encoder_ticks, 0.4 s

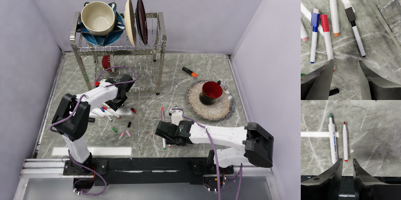R joints 67 76 44 -48 27 64, 129 -112 62, 49 0 -87, 2 -100 1, 21. L joints -31 103 70 -52 -29 -83, 319 178 59, 32 37 -87, 80 -59 5, 45. Camera -172 20 956, 50 -3 -87, -1 -100 2
2807,2914,2549,1506,2353,2781,21,1699,3220,2846,1462,1716,1107,45

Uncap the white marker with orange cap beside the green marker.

2807,2914,2549,1506,2354,2783,21,1840,3136,2752,1496,1721,1213,45
